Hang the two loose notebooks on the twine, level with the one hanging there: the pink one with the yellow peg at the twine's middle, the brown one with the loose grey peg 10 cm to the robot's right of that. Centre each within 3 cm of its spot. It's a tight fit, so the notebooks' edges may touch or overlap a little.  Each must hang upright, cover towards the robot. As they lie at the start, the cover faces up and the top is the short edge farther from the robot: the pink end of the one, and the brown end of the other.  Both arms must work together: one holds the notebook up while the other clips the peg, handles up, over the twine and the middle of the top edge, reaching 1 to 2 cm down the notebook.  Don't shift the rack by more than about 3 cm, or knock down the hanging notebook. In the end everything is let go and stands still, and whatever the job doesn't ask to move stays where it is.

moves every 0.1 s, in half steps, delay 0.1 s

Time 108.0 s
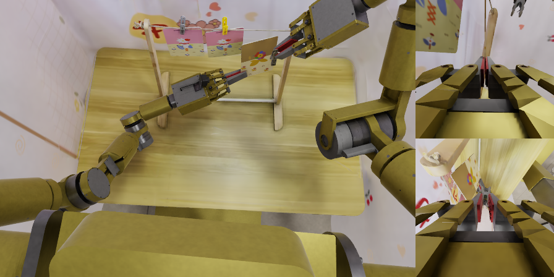C574 R541671348446584501506505400010e583651294 L526716354593481530526478406002e434685270

R483454516493508507500e538468518
R497476510496504502500
R497488506
hold
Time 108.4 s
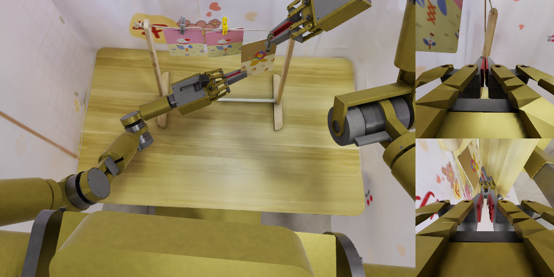C574 R538664351443582500502501400010e586644297 L526716354593480530526478406002e434685270

hold
hold
R499500512 L500492500500500502499
R498500524 L498486502499500506499
R500498544e542462514 L498478502499502508499
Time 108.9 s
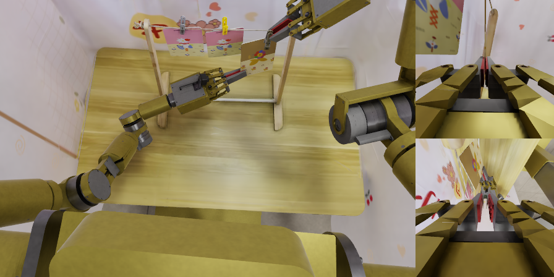C574 R537665353443582500501501400010e588641298 L525714355594483530526478406002e434686267

R500496562e550440519 L496474500499502508499
R507500550 L496478500499502508499e481520470
R503502530 L498482500499502506499e470522477
R502498516 L502492496
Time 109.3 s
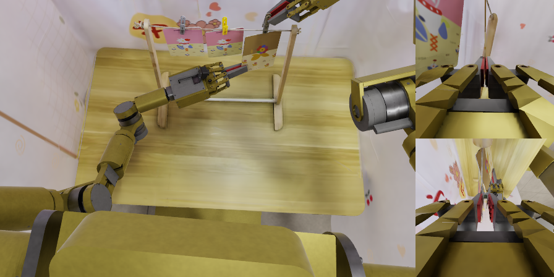C574 R537664364442582500501501400010e594632300 L525709355595489529526478406002e434688262

R500498504e510494501
hold
hold
hold
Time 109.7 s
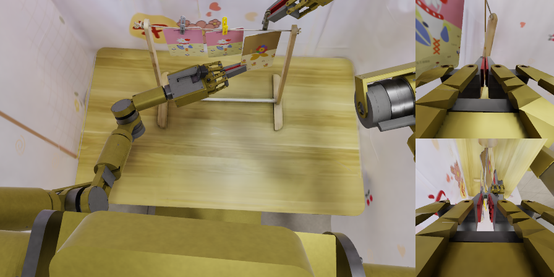C574 R537664364443582500502501400010e595630301 L524709355595489529526478406002e433689261

hold
R502504500 L500498500
R504510500 L500496500
R504512502 L500494502
R504512502 L500494502e476512496
R502506500e520504500 L500496500e476512496
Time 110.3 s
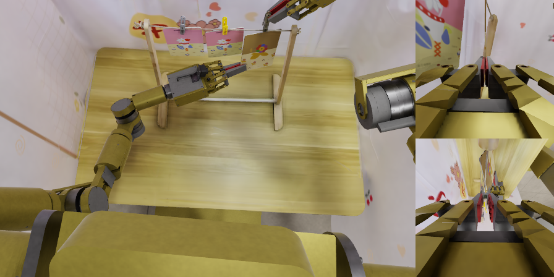C574 R538666364442582500502501400010e596631301 L525707355595488529526478406002e432689261

Re518500500 L502502496
hold
hold
hold
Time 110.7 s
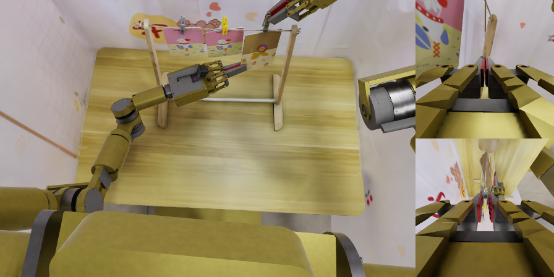C574 R538666364443582500502501400010e597632301 L525708355595489529526478406002e430690261

R500502500
R500504500
R500506500
R500506500
R500506500e520502500
Re522498500
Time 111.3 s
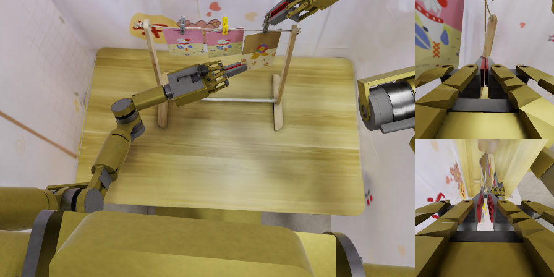C574 R537667364442582500502501400010e598632300 L525708355595489529526478406002e430690261

R504504500
R502504500
R500504500
R500506500
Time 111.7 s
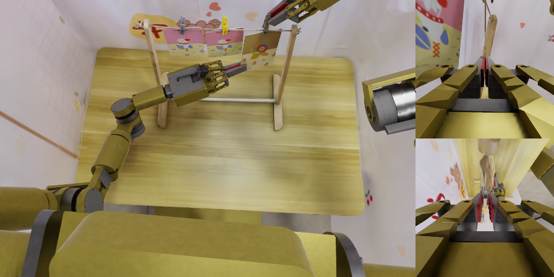C574 R538668364443582500501501400010e601632300 L525708355595489529526478406002e430690261

R500506500
Re516498500
R500504500e518498500
R504506500
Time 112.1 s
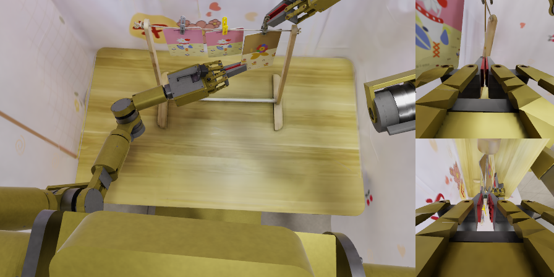C574 R538669364443582500502501400010e602633300 L525708355595489529526478406002e430690261

R500506500
R500504500
R500504500
R500504500
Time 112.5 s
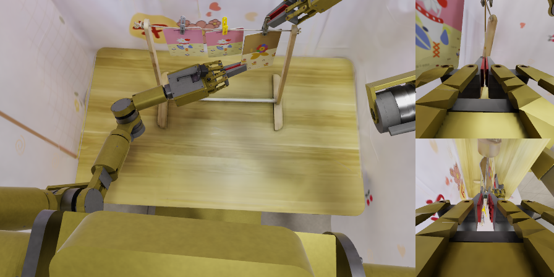C574 R538670364443582500502501400010e603633300 L525708355595489529526478406002e430690261

R500504500
R500504500e514500499
R500506500e516498498
R502506500
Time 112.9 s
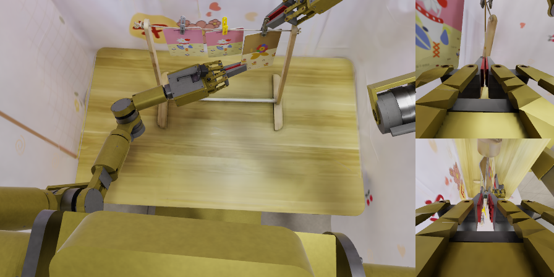C574 R538671365443582500502501400010e604633300 L525708355595489529526478406002e430690261

hold
R500502500
R500504500
R500504500
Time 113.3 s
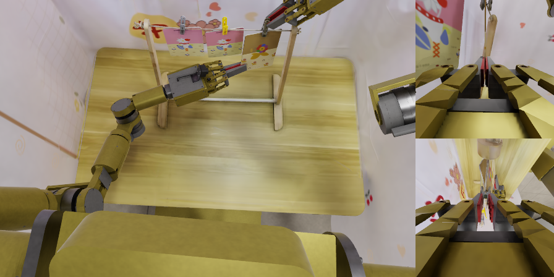C574 R538671364443582500502501400010e605633300 L525708355595489529526478406002e430690261

R500504500
R500504500
R500504500
R500504500
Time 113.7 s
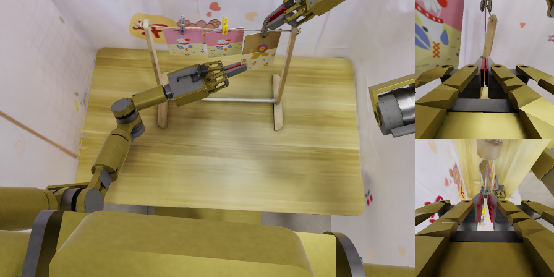C574 R538672364442582500501501400010e605634300 L525708355595489529526478406002e430690261

R500504500e512500499
R500504500e514498499
R502506500
R500506500
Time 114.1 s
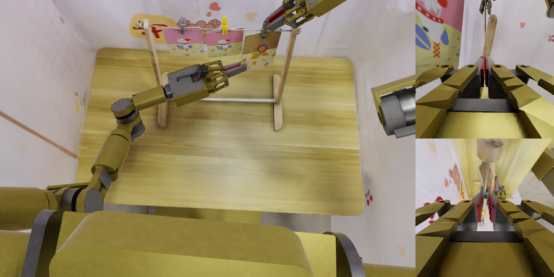C574 R538673365443582500502501400010e606634300 L525708355595489529526478406002e430690261

R500504500
R502504500
R500500500
R500500500
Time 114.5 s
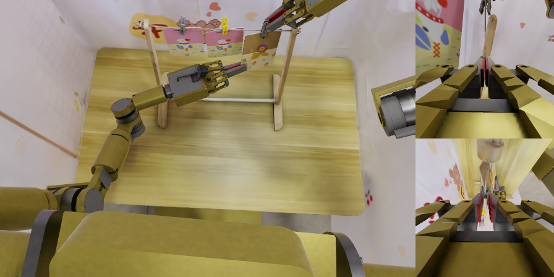C574 R538673365442582500502501400010e606634300 L525708355595489529526478406002e430690261

hold
hold
R500500500500500500533
R500500500500500500533
R500500500500500500524
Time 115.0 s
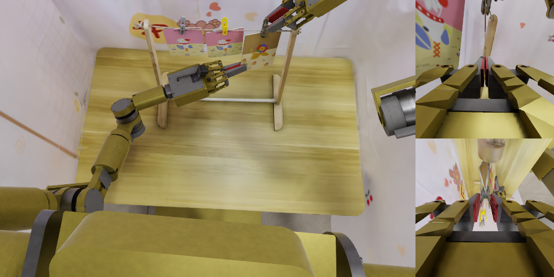C574 R538673365442582500502501400037e606634300 L525708355595489529526478406002e430690261

R500500500500500500506
hold
hold
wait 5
L500500500500500500523
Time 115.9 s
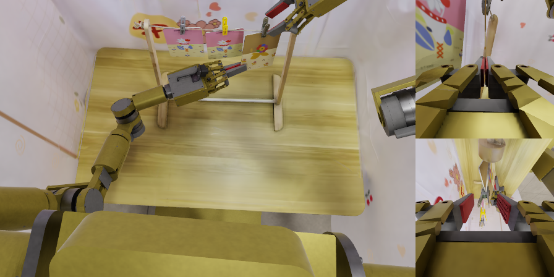C574 R538673365442582500502501400042e606634300 L525708355595489529526478406002e430690261

L500500500500500500523
L500500500500500500519
hold
hold
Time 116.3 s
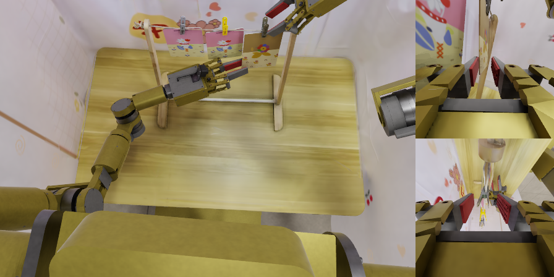C574 R538673365442582500502501400042e606634300 L525708355595489529526478406023e430690261

hold
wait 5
R504492500
R510486501
R522470500
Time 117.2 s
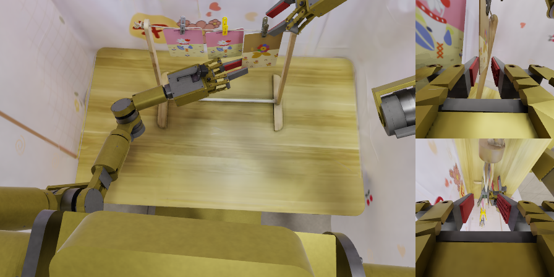C574 R539672365443582500502501400042e607633300 L525708355595489529526478406023e430690261

R530458499
R531452487
R532450473
R529454467
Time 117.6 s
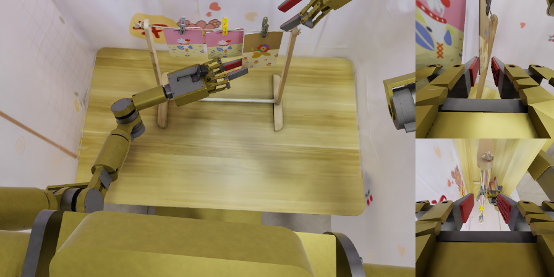C574 R545663361443582500502501400042e611630300 L525708355595489529526478406023e430690261

R527458463
R520472474
R513482485
R505490491
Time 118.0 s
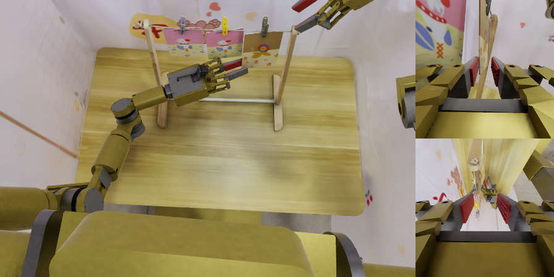C574 R550656355443582500502501400042e614630299 L525708355595489529526478406023e430690261

hold
hold
hold
L491522493e500502498
L475568474498500500500e498502500
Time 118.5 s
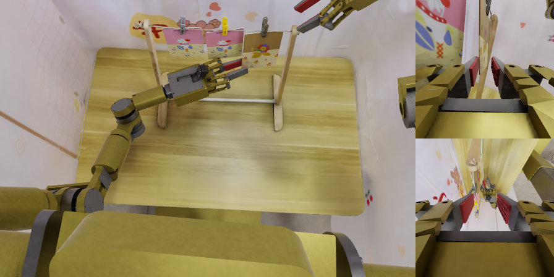C574 R550655355443582500502501400042e615630299 L524708355595488529526479406023e430691261

L468590459496500498500e498502502
L474568464496500496500e498502504
L489526487e498500504
L498506498
